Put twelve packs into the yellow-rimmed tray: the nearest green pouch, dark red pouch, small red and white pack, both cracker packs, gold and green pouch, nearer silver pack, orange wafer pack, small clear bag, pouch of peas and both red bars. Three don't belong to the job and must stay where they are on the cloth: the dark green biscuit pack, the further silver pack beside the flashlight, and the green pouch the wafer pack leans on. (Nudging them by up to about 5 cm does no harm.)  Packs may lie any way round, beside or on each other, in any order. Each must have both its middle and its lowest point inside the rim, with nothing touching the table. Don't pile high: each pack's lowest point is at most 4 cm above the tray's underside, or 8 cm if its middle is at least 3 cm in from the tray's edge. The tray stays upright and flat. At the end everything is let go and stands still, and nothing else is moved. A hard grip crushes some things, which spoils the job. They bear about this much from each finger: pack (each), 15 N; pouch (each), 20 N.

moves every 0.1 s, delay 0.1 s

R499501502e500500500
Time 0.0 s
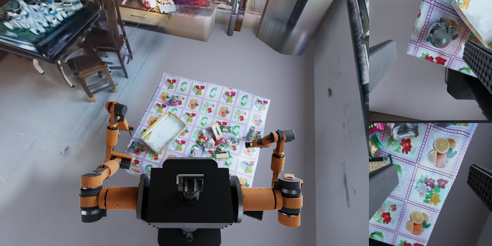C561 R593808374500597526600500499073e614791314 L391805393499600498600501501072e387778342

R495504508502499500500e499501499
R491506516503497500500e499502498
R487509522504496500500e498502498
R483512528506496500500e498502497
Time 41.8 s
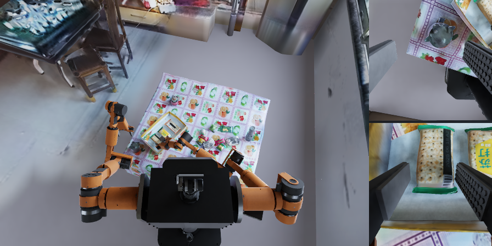C561 R439845402453577543568500573051e547779330 L391805393499600498600501501072e387778342

R500485500
R500486501
R500491501
R500491500
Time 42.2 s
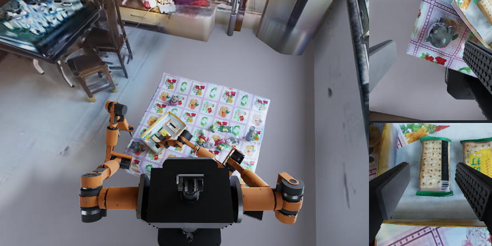C561 R439840402453577543568500573051e548779332 L391805393499600498600501501072e387778342

R500488500
R500485501
R501485501
R500486501
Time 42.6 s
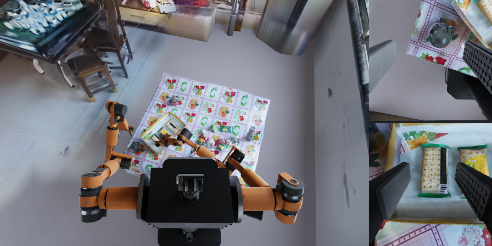C561 R439834402453577543568500573051e548778333 L391805393499600498600501501072e387778342

R500492500
R500491500
R500487500
R500485501
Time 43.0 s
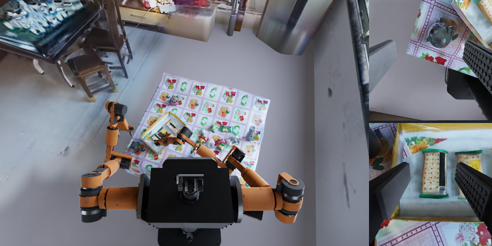C561 R439829402453577543568500573051e548777334 L391805393499600498600501501072e387778342

R500486501
R500491501
R500491500
R500488500
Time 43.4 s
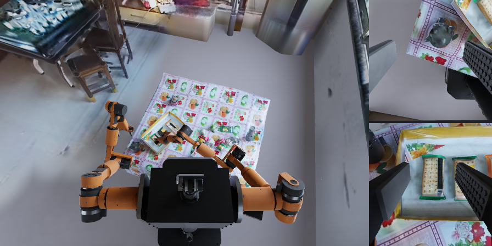C561 R440825402454577543568500573051e548776336 L391805393499600498600501501072e387778342

R500492500e502495507
R500497500e502497506
R500500501
hold
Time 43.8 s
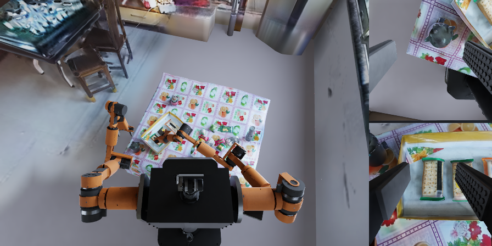C561 R440823402453577543568500573051e548775337 L391805393499600498600501501072e387778342

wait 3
R504502502499502500500e501500501
R515508508496507499500e503499504
R530516516492513498500e506497508
R544522522489519497500e509495511
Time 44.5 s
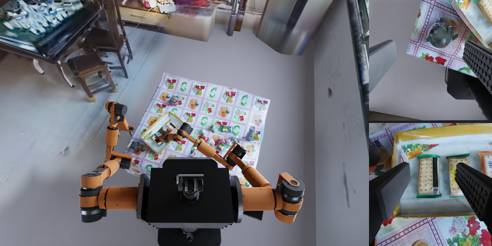C561 R446827405459580543576504565051e550774339 L391805393499600498600501501072e387778342

R556525526487524497500e512493514
R565525528486528497500e514492516
R573523527485532496500e515490518
R577519525486535496500e516488518
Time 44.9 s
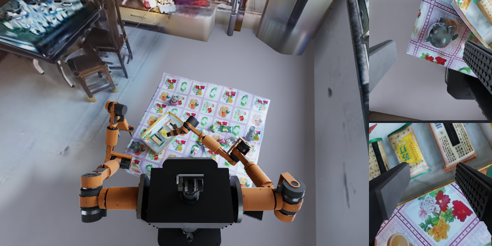C561 R473837416480591537596510527051e555770345 L391805393499600498600501501072e387778342

R577514521488535496500e517489517
R574510517489534496500e517489516
R569506512490533497500e515489515
R560503508492530497500e514490513
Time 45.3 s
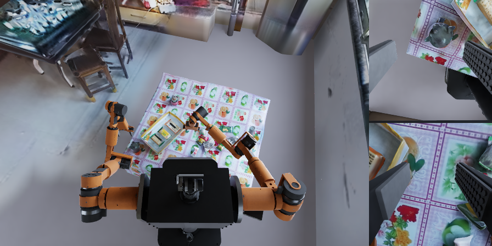C561 R504842423502597526596505473051e561766352 L391805393499600498600501501072e387778342

R549501505494525497500e512491511
R536498503496518498500e509493508
R521498502498510499500e506496504
R508500501499504499500e502498502
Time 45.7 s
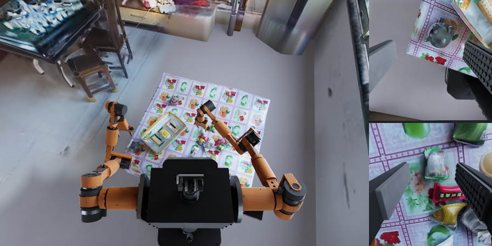C561 R520842424511598517585500447051e565763355 L391805393499600498600501501072e387778342

hold
hold
hold
hold
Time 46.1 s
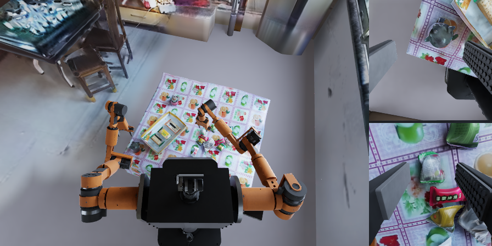C561 R520842425511598517585499447051e565763355 L391805393499600498600501501072e387778342

R500508501500498500500e501503498
R500524502500495500500e499507495
R500528502500494500500e498507494
R500515500e500505496
R500503500
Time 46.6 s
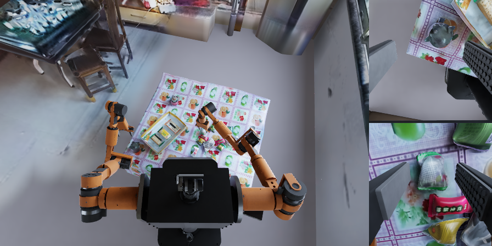C561 R521850425510598518587499451051e565764354 L391805393499600498600501501072e387778342

hold
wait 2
R499502500500500501495
R499504500500501501495
R499506500500501500495
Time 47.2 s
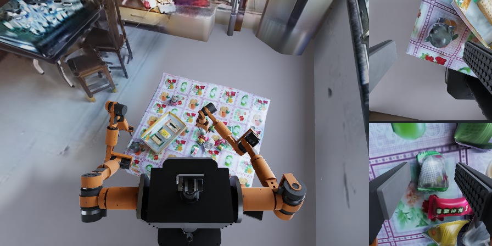C561 R520851426510598518587500452047e564764354 L391805393499600498600501501072e387778342

R500507500500500500495
R500504500500500500495
R500501500500500500495
R500500500500500500495
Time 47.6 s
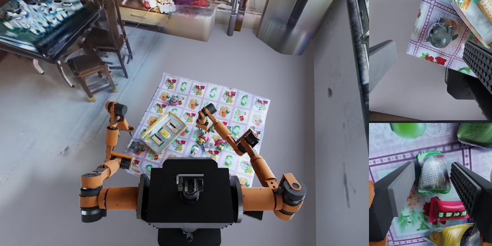C561 R520852425510598518587500451040e564764354 L391805393499600498600501501072e387778342

R500501500500500500495
R500500500500500500495
R500500500500500500495
R500500500500500500495
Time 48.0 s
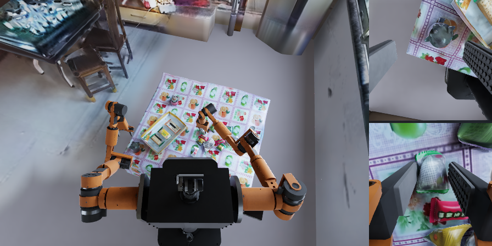C561 R520852426510598518587500451033e564764354 L391805393499600498600501501072e387778342

R500500500500500500495
hold
hold
hold
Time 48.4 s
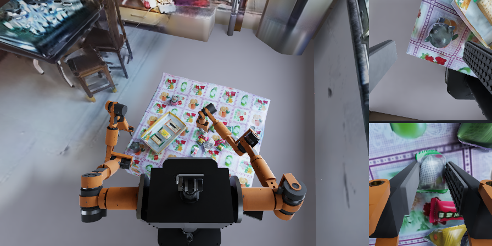C561 R520852426510598518587500451029e564764354 L391805393499600498600501501072e387778342

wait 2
R500500500500500500495
R500500500500500500495
R500500500500500500495
R500500500500500500495
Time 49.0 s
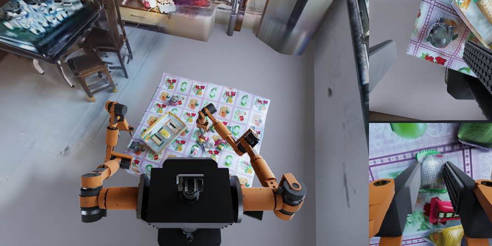C561 R520852426510598518587500451025e564764354 L391805393499600498600501501072e387778342

R500500500500500500495
R500500500500500500495
R500494499500500500508
R500488500
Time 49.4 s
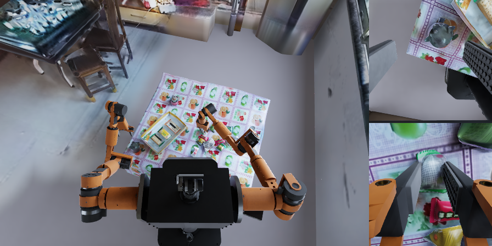C561 R520851425510598518588500452022e564764354 L391805393499600498600501501072e387778342

R499490500500500500495e498502497
R500490500500500500495e498503497
R501487500500500500495
R500486500
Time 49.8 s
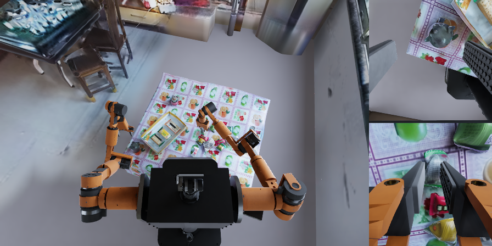C561 R520847425510598518587500452017e564765354 L391805393499600498600501501072e387778342

R501486500
R500500500
R500500500
R500497500
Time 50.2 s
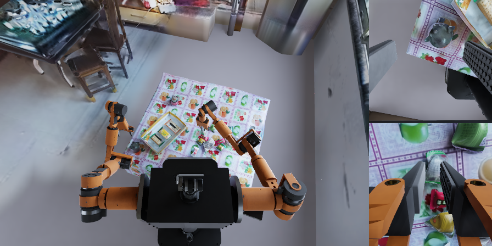C561 R520844425510598518588500452017e565764354 L391805393499600498600501501072e387778342

R500498500
hold
hold
R500500500500500500529
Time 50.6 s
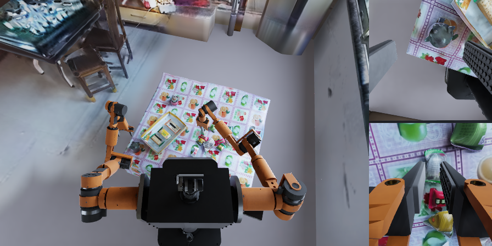C561 R520844425510598518588500452017e565764354 L391805393499600498600501501072e387778342

R500500500500500500529
R500500500500500500521
hold
hold
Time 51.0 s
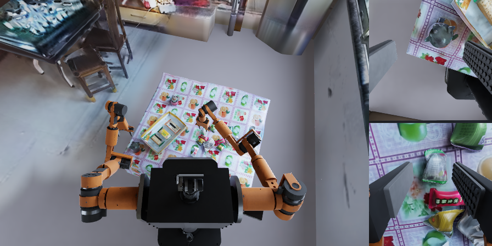C561 R520844425510598518588500452045e565764354 L391805393499600498600501501072e387778342

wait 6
R502499500500504500500e499498501
R506499501500512500500e498494504
R507499502500513500500e498493505
R503499501500506499500e498496502
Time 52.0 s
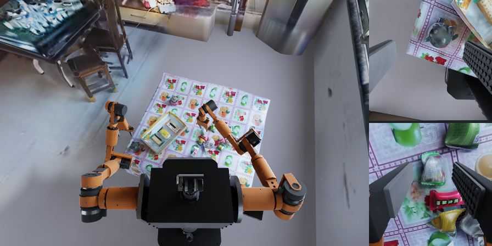C561 R522844425512598517580500441045e565763355 L391805393499600498600501501072e387778342

hold
hold
hold
hold
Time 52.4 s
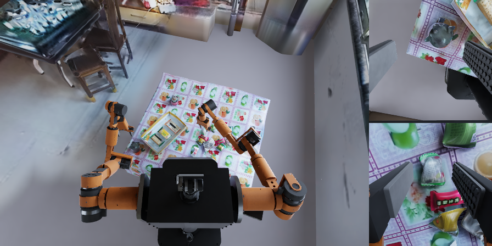C561 R522844425513598516580500440045e564763355 L391805393499600498600501501072e387778342

R500506500500499500500e501502498
R501519500500497500500e500506496
R501522499e499507495
R501512498e500504497
R500502499
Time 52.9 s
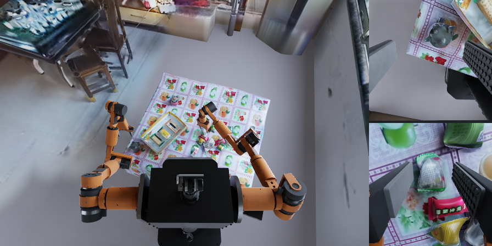C561 R523850425512598516581500441045e564764354 L391805393499600498600501501072e387778342

hold
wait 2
R499504501500499500495
R497507501500499500495
R499507500500499500495
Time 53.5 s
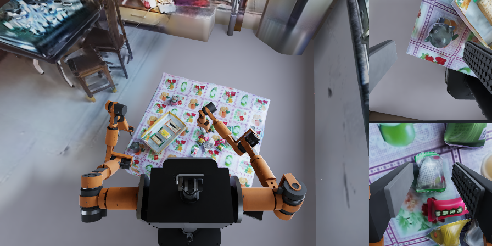C561 R522851425512598517582500442040e563764354 L391805393499600498600501501072e387778342

R499507500500499500495
R500504500500500500495
R500501500500500500495
R500500500500500500495
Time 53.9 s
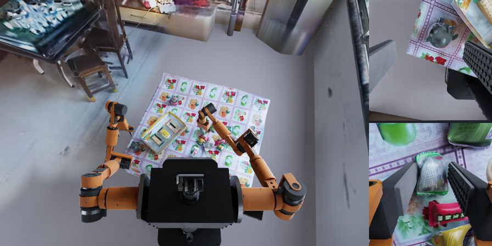C561 R522852426512598517582500443035e562764354 L391805393499600498600501501072e387778342

R500500500500500500495
R500500500500500500495
hold
hold
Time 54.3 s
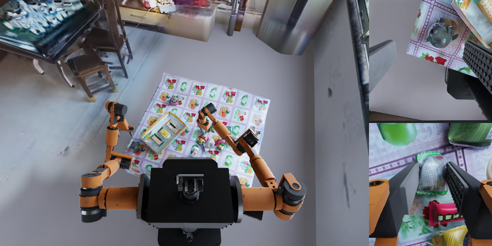C561 R522852426512598517582500443029e562764354 L391805393499600498600501501072e387778342

hold
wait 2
R500501499500500500495
R500500500500500500495
R500500500500500500495
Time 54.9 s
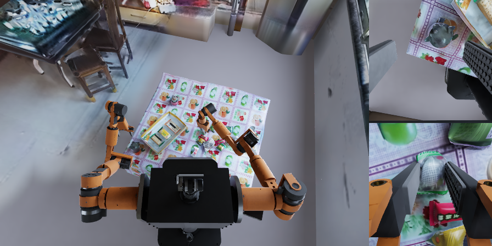C561 R522853426512598517582500443027e562764354 L391805393499600498600501501072e387778342

R500500500500500500495
R500500500500500500495
R500500500500500500495
R500494500500500500508
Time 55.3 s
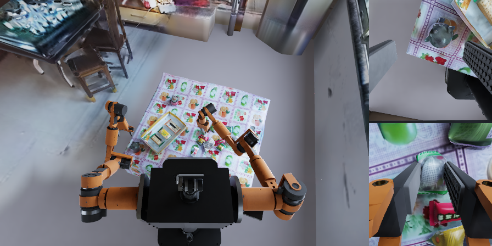C561 R522853426512598517582500443026e563764354 L391805393499600498600501501072e387778342

R500488500
R500490500
R501490500e499502497
R500487500e499502497
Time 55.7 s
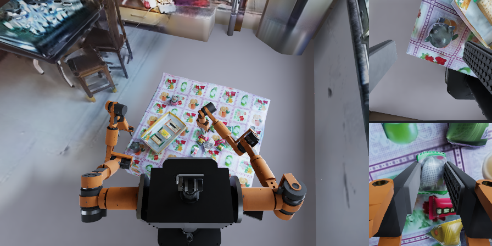C561 R522848425512598517582500443026e563764354 L391805393499600498600501501072e387778342

R500486500
R500486500
R500491500
R500491500
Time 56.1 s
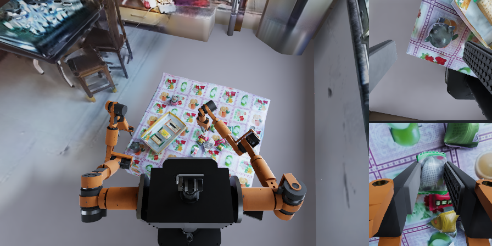C561 R521844425512598517582500443026e563764354 L391805393499600498600501501072e387778342

R501488500
R501489501
R500495501e497502497
Re496503496
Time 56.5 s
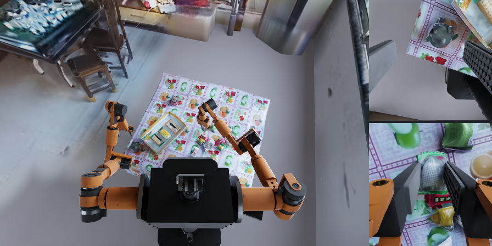C561 R522839426512598518582500443026e564763354 L391805393499600498600501501072e387778342

hold
hold
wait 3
R498500500500498500500e500501499
R489500502502492500500e499501499
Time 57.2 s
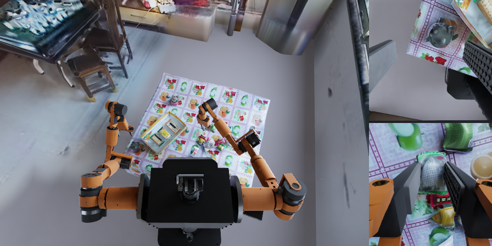C561 R522839426512598517583500444026e563763354 L391805393499600498600501501072e387778342

R478499505504485501500e497501498
R467498506505478500500e493500498
R459498505506473500500e490499498
R451496504507469499500e490499497
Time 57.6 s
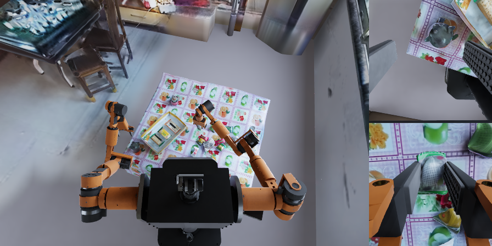C561 R506839428504596528598503478026e560764353 L391805393499600498600501501072e387778342

R446495502508467499500e488499497
R442495497509465498500e489500496
R442494494510466498500e490500497
R443494491510467498500e490500497
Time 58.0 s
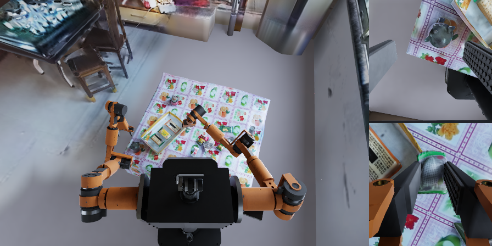C561 R485837427491592538597500524026e556764352 L391805393499600498600501501072e387778342

R447493489510469498500e490499497
R452494488509473498500e491499497
R461495488508477498500e492499497
R471496489506483498500e494499498
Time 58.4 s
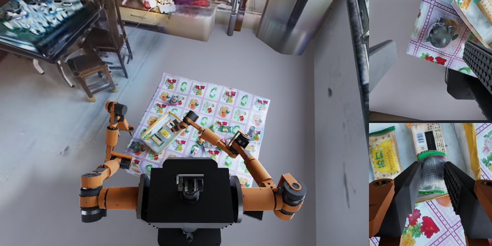C561 R464834422476587544577490563026e553764350 L391805393499600498600501501072e387778342

R483497493504491499500e496499499
R493499498501497500500e498500499
hold
hold
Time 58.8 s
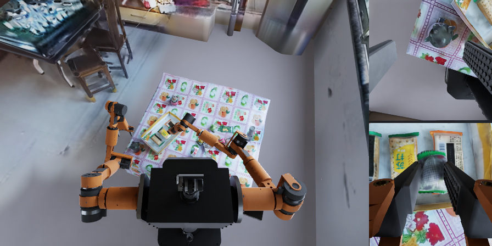C561 R461834421474586544574488567026e552764350 L391805393499600498600501501072e387778342

hold
hold
R499506499
R499512499
R499514499
